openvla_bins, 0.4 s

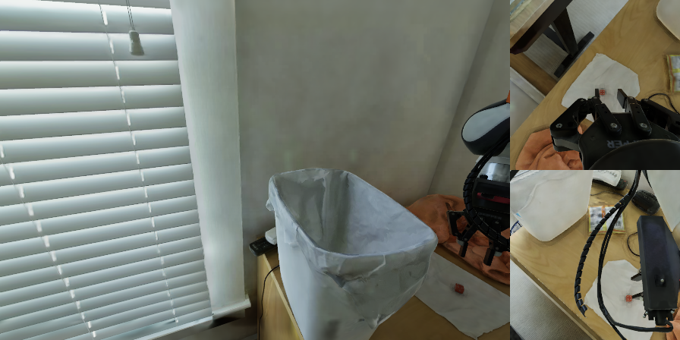R 516 202 517, -22 97 7, -83 -22 52, 40. Camera 506, -1 -92 -39

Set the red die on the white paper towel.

128 128 127 128 128 128 115
